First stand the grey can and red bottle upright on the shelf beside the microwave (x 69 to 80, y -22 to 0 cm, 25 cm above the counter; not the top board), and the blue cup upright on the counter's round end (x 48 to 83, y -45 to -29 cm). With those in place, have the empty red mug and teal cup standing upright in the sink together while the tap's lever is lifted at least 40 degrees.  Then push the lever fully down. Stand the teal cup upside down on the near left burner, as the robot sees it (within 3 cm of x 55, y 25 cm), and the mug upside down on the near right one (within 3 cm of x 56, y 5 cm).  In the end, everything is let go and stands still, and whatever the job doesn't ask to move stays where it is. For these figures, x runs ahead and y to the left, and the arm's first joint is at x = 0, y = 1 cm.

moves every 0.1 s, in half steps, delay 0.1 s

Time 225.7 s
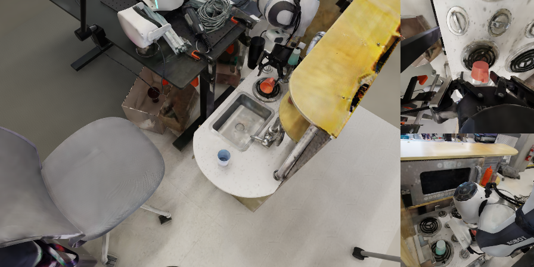C563 R574718426475592469580501441078e534563482

R518536488
R520530488
R520526488
R520522488
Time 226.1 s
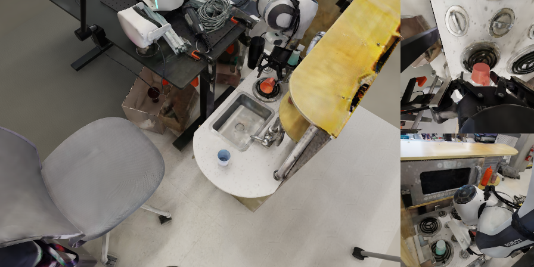C563 R574720426475592469580501441078e535565481

R518522488
R518522488
R514522490
R510518492
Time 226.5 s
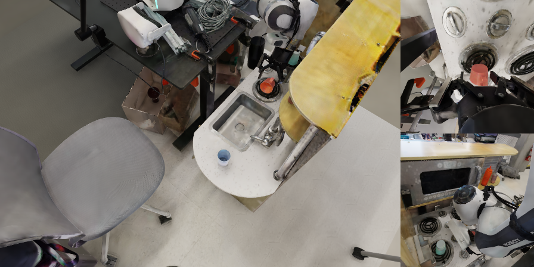C563 R575721425477592469581500441078e536566481

R506510494
R502502496
R500496496
R498492498
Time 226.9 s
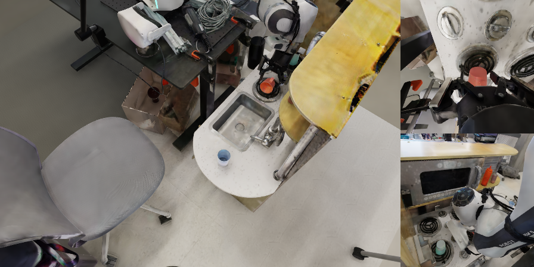C563 R576724425477592468581500441078e536569480

R498492500
R498494502
R498494502
R498494502
R498494502
R498494502
R498494502
R498494502
R496496504
R496496504
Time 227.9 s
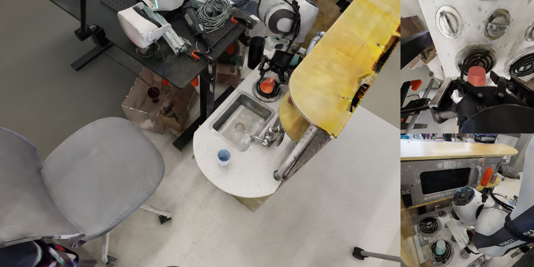C563 R577723424478592468581499441078e536569480

R494498504
R494498504
R496498504
R496498502
hold
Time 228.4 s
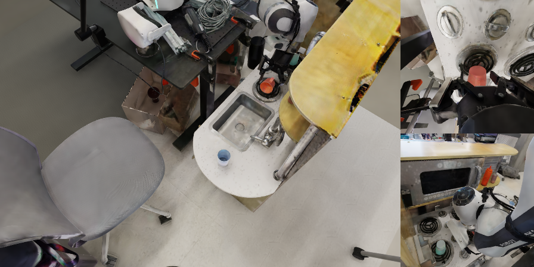C563 R576723424477592468581499441078e536568481

hold
hold
hold
R502502500500500500460
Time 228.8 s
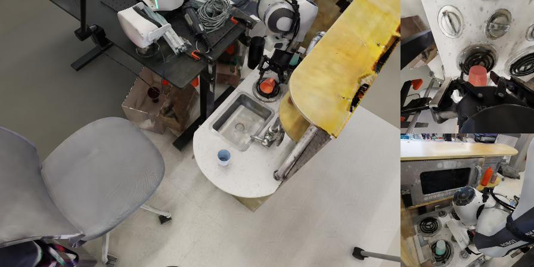C563 R576723424477592468581499441078e536568481

R502502500500500500460
R502502500500500500460
R502502500500500500460
R502502500500500500460
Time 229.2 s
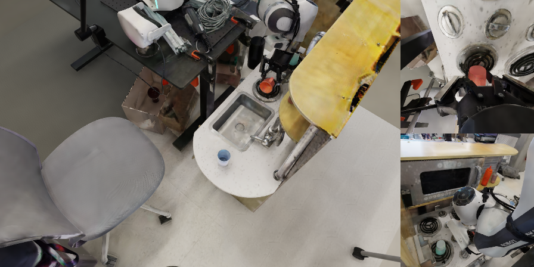C563 R576723425477592468581499441053e536568481

R500502500500500500460
R500502500500500500460
R500502500500500500460
hold
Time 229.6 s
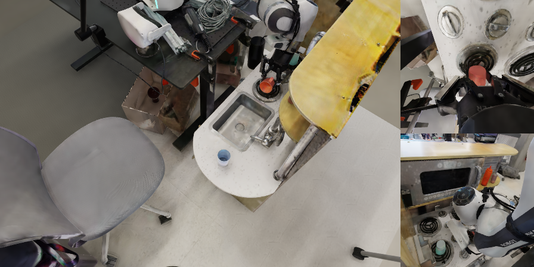C563 R576723425477592468581499441052e536568480

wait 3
R500488500506500496490
R502474500512500492490
R502464502522500484490
R502454504532500479490
R498456506544502475490
R498458506551504471490
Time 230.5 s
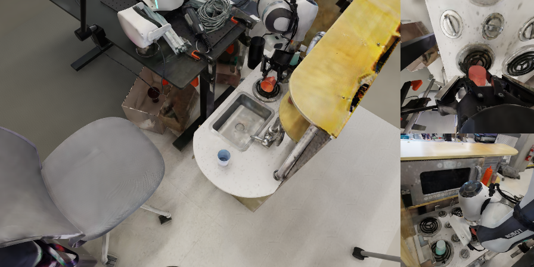C563 R577720424483595476581500441052e531564475

R500466508553504469490
R502474508553504467490
R504482512553504467490
R508488514553504467490
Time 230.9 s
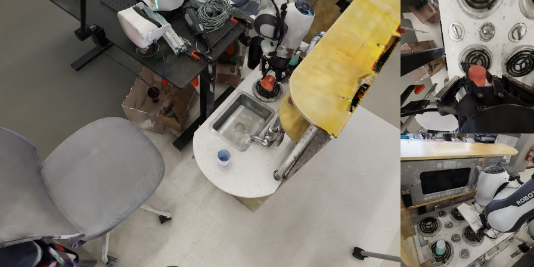C563 R576716424496600500579504439052e517561459

R510492514553504467490
R512498514553504467490
R516502512553504465490
R520504506553504463490
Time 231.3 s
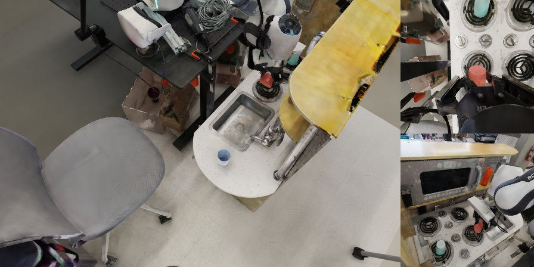C563 R575714426511596524579507439052e501563445

R526504502553504461490
R530504499551506459490
R532502497551506457490
R534500495551508455490
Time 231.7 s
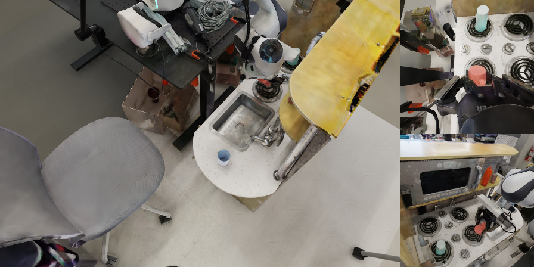C563 R574714428525585546580509440052e486573435

R534498493549508453490
R534496491549508451490
R532496489549510451490
R532496487549510449490
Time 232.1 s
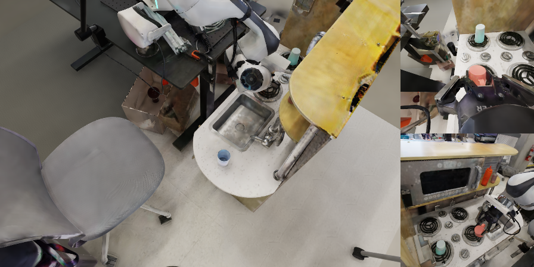C563 R575714430540567563580508441052e474587429

R532500485547512449490
R532502483547512449490
R530510481539512459490
R530516477529510466490e518594510
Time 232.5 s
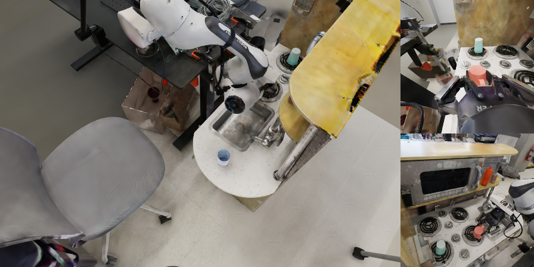C563 R575715431552544574580505441052e467603428

R528516476520510474490e532566511
R524512476514508480490
R520512476510504484490
R516512476510504486490
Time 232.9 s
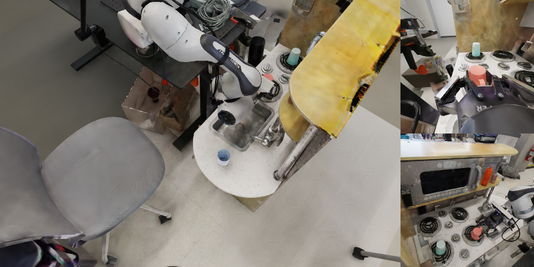C563 R577718431558530576579503438052e468613429

R512514478510504486490e544530509
R510512478508504490490e538522507
R510508480504504492490
R512500480502504494490
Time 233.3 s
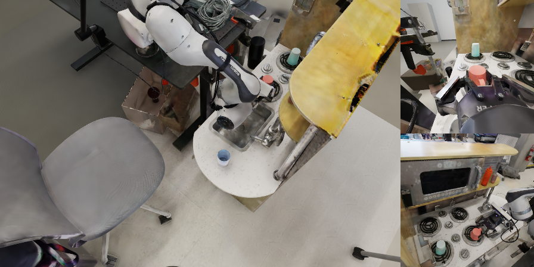C563 R577720431559525576579502438052e471616430

R510496480502504494490
R508496480502504494490
R506496482502504494490
R506498484502502494490
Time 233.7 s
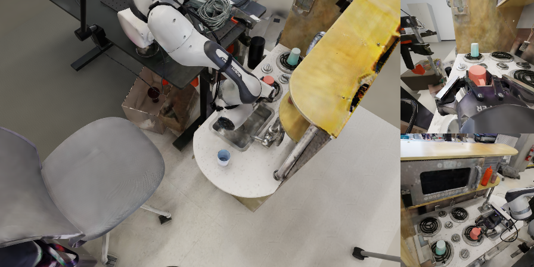C563 R578720430560524576578502438052e473616430

R504500492
R504502496
hold
hold
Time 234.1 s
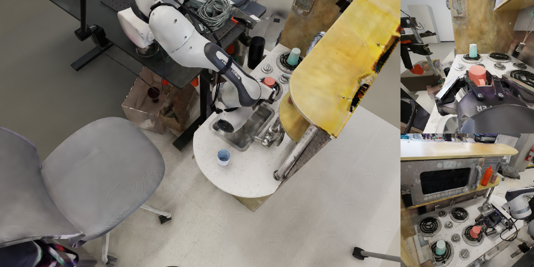C563 R579719428561523576578500437052e474617431

hold
hold
hold
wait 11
R498498500500500500523
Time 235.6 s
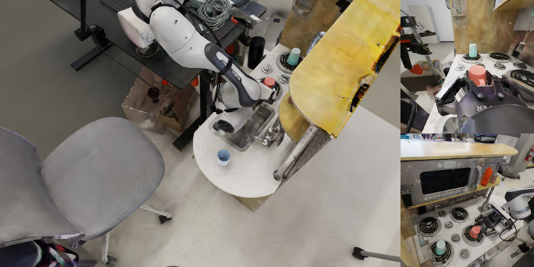C563 R579720428561522576578500437052e474618431

R498496500500500500523
R498496500500500500523
R498496502500500500516e516478496
R498480502500500502507e514462492
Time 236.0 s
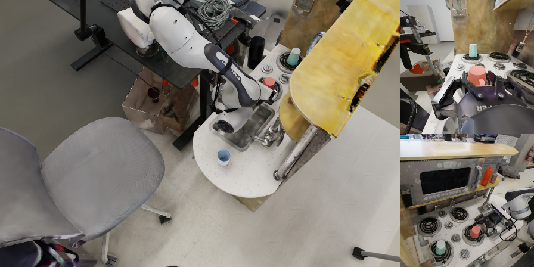C563 R579720428561522576578500437072e474617431

R498466502
R490442496
R480422488
R468434479
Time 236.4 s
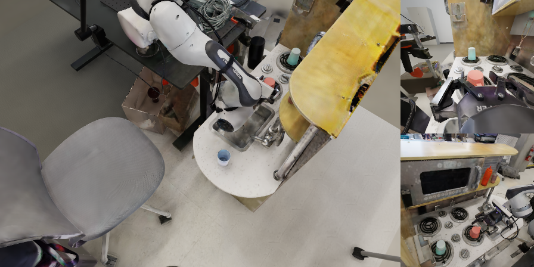C563 R580714427562521575577500436075e474613430

R460450477
R460470479e490458496
R468486485e496472498
R476494490
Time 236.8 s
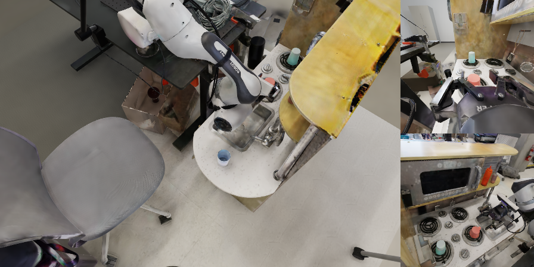C563 R575706422561522576578500437075e472605428

R484498494
R488498494
R488498490
R486496488
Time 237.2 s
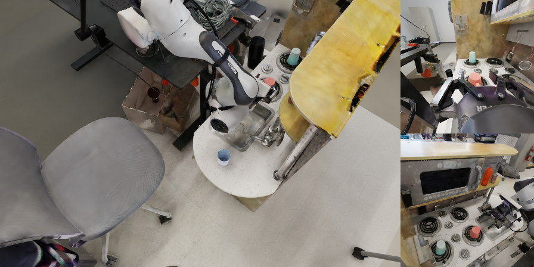C563 R572705420561523576578501437075e471604428

R488496488
R492498490
R496502492
R498504496
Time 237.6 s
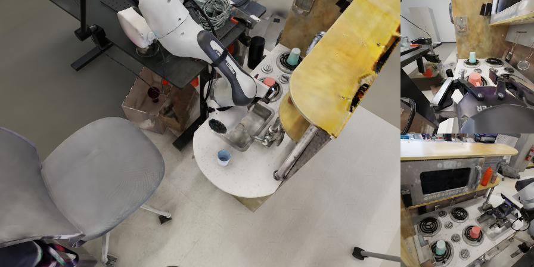C563 R571704419561523576578501437075e470603428

R500506498
R500504498
R502504496
R502504498
R502504498
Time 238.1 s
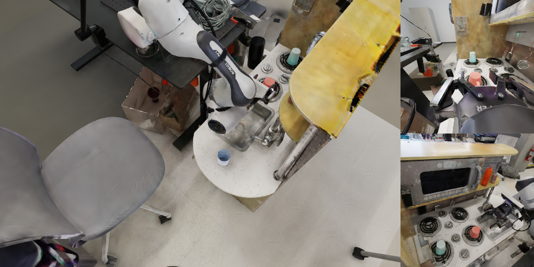C563 R570704419561523576578501437075e470603428

R502502500
hold
hold
hold
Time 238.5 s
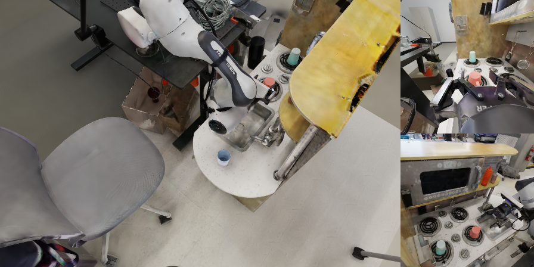C563 R571704419561523576578501437075e471603428

hold
hold
hold
hold
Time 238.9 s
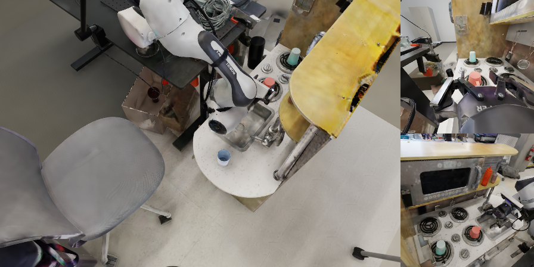C563 R571705419561523576578501437075e471603428

hold
hold
hold
hold
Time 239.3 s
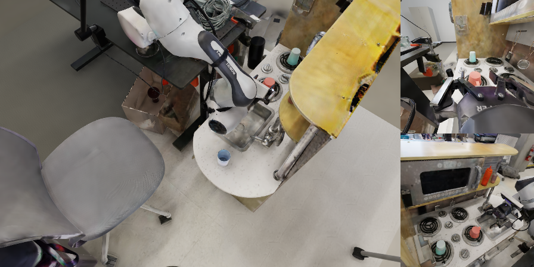C563 R571705419561523576578501437075e471603428

hold
hold
hold
hold
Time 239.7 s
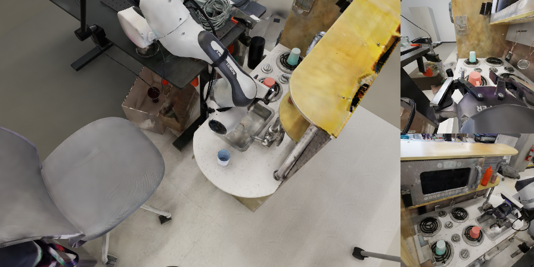C563 R571705419561523576578501437075e471603428

done
